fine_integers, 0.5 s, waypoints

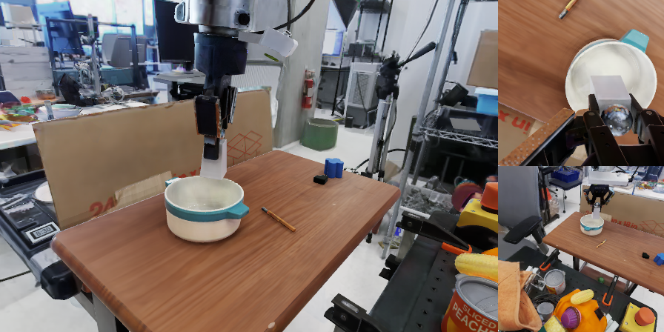R 605 94 130, 3 3 -100, -54 84 1, 31. Camera 262 413 294, 60 -71 -38, -74 -66 7
60487,9352,13047,-8738,29820,333,3064

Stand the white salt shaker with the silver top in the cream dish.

60534,10268,13029,-8644,30145,-15,0
